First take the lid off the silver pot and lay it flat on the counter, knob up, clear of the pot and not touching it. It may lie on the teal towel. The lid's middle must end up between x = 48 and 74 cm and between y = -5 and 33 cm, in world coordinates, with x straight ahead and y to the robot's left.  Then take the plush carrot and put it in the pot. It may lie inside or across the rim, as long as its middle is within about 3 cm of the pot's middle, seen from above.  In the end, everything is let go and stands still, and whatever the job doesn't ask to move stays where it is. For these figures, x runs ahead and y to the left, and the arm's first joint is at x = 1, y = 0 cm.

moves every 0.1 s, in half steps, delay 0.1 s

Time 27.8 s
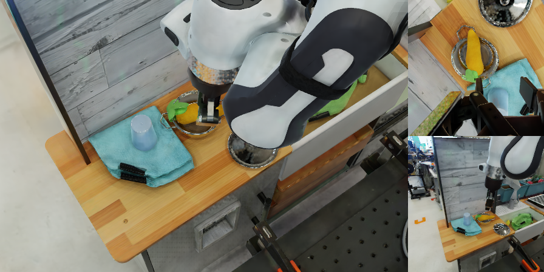C563 R498698363490598514498514401047e562550307

hold
hold
R497500504
R497500504
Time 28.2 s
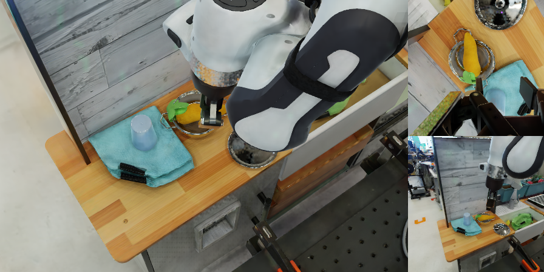C563 R499698361491599514497514401047e563548307

R497500506
R499500506
R499500506
R499500506
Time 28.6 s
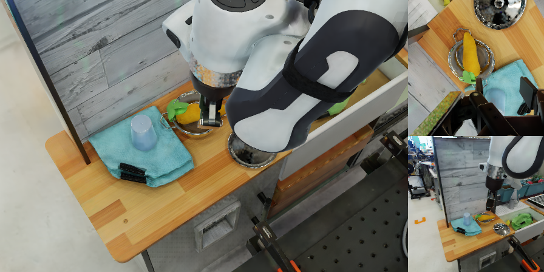C563 R499698361491599514497514401047e562548306

R497500506
R497500504
R495500503
hold
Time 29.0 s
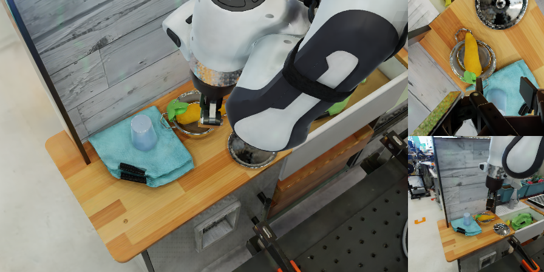C563 R499697362491598515497515401047e562548306

hold
hold
hold
hold
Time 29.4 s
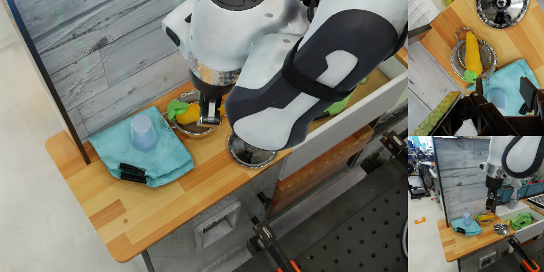C563 R498697362491598515497515401047e562548306

hold
hold
hold
hold
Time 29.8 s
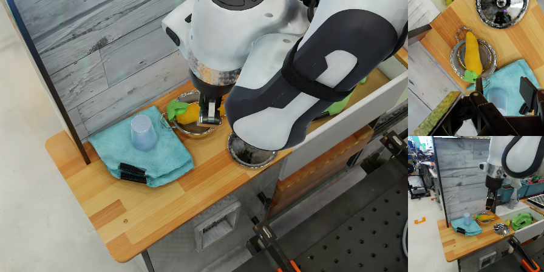C563 R498697362491598515497515401047e562548306

hold
hold
hold
hold
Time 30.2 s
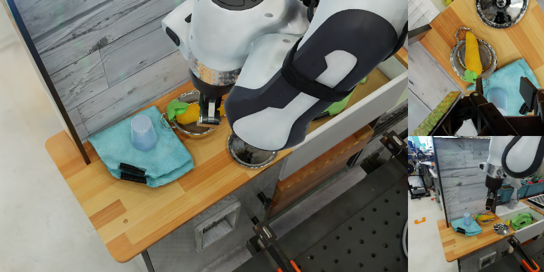C563 R498697362491598515497515401047e562548306

hold
hold
hold
hold
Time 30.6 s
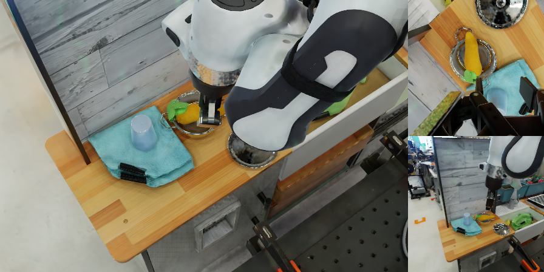C563 R498697362491598515497514401047e562548306

done
